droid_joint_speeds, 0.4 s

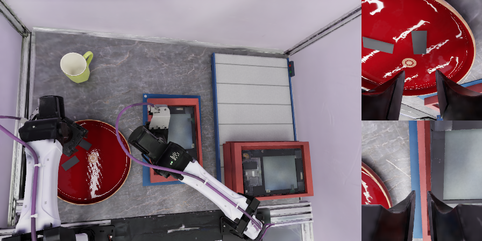R joints 52 136 130 -64 24 48, 353 85 102, 52 3 -86, 2 -100 -2, 16. L joints 8 109 86 -67 -2 -49, 336 331 83, 1 3 -100, 84 -55 0, 44. Camera 307 171 900, 13 -23 -96, -1 -97 23

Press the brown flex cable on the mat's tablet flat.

[0.17, -0.50, -0.78, 0.20, 0.06, 0.18, 0.96, 0.00, 0.00, 0.00, 0.00, 0.00, 0.00, 0.47]
